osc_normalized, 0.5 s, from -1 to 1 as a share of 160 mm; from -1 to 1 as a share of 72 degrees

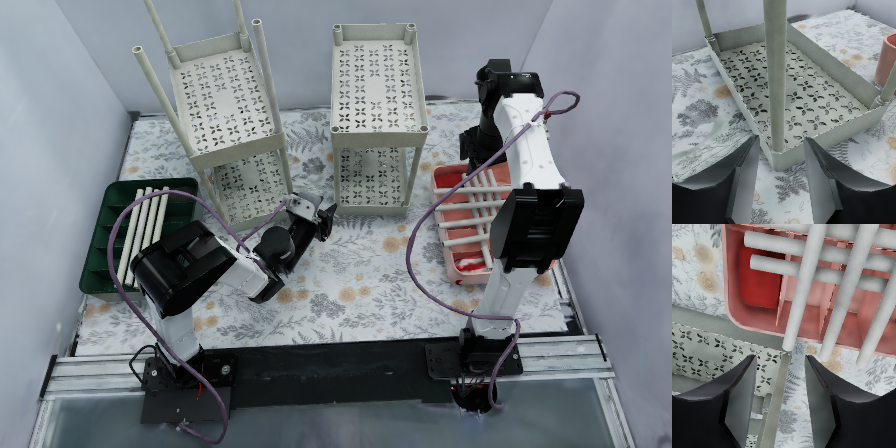R 385 -328 192, 17 -20 -96, -98 -16 -13, 35. L 340 -3 126, 85 -52 6, -53 -85 0, 34. Camera -173 -25 929, 49 0 -87, -4 -100 -2

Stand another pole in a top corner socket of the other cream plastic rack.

[0.069, -0.033, -0.167, 0.075, 0.012, -0.066, 0.22, 0.003, -0.001, 0.006, -0.002, -0.002, 0.001, 0.22]
